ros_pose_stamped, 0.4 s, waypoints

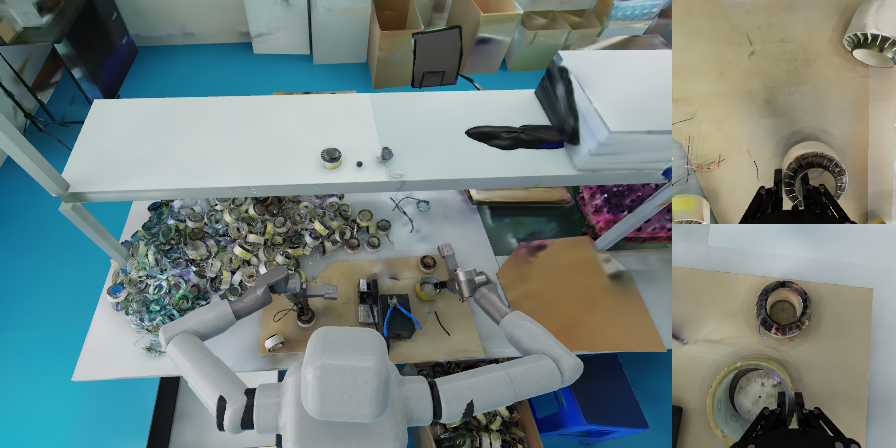R 435 -405 43, 37 5 -93, 14 -99 0, 9. L 356 104 44, -2 -20 -98, -100 4 1, 18. Camera -93 30 1307, 54 -3 -84, -4 -100 1
right_pose: {position: {x: 0.4353, y: -0.4049, z: 0.0430}, orientation: {x: -0.979, y: -0.068, z: -0.192, w: 0.012}}
right_gripper: {position: 0.0091}
left_pose: {position: {x: 0.3562, y: 0.1035, z: 0.0440}, orientation: {x: 0.691, y: -0.716, z: 0.068, w: 0.077}}
left_gripper: {position: 0.0176}

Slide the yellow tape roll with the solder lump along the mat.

right_pose: {position: {x: 0.4622, y: -0.3584, z: 0.0428}, orientation: {x: -0.978, y: -0.077, z: -0.192, w: 0.013}}
right_gripper: {position: 0.0058}
left_pose: {position: {x: 0.3083, y: 0.0619, z: 0.0404}, orientation: {x: 0.690, y: -0.716, z: 0.072, w: 0.074}}
left_gripper: {position: 0.0000}
